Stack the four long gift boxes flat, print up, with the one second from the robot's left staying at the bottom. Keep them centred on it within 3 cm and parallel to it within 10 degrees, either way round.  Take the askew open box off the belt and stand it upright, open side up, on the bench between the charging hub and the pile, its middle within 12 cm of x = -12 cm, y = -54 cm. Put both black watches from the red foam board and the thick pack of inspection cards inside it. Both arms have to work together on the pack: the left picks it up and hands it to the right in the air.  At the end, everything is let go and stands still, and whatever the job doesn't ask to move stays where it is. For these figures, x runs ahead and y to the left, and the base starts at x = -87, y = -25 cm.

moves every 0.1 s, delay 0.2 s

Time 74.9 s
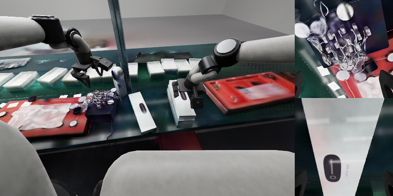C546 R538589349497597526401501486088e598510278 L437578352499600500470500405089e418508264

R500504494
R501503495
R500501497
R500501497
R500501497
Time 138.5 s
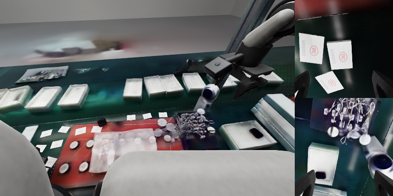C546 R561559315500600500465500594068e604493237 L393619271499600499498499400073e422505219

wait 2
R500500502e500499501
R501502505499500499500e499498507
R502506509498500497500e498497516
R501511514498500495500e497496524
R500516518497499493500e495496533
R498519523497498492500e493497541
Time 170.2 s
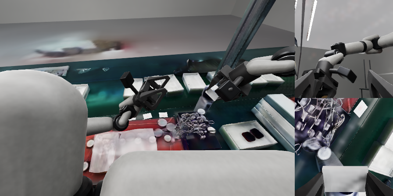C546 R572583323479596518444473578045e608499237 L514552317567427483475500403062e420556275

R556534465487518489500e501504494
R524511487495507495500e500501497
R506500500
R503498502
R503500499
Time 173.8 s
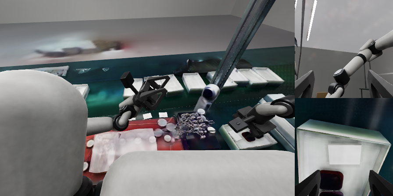C546 R599605309501600500467501594056e610503238 L514552317567427483475500403062e420556275

R498490499
R497500496
R496501496
R496501495
R496501496
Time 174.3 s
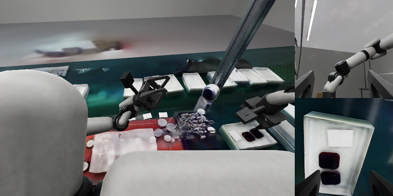C546 R599600310501600502467499595056e609503232 L514552317567427483475500403062e420556275

R498500497
R499500498
hold
hold
hold
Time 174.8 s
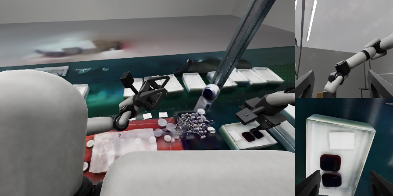C546 R599600309501600501467499594056e609503232 L514552317567427483475500403062e420556275

hold
hold
hold
hold
hold
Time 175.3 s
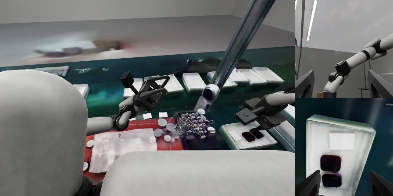C546 R599600309501600501467499594056e609503232 L514552317567427483475500403062e420556275

hold
hold
hold
hold
hold
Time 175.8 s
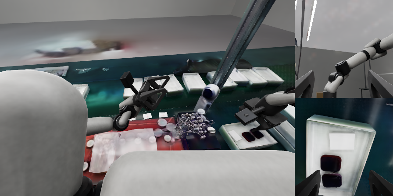C546 R599600309501600501467499594056e609503232 L514552317567427483475500403062e420556275

done
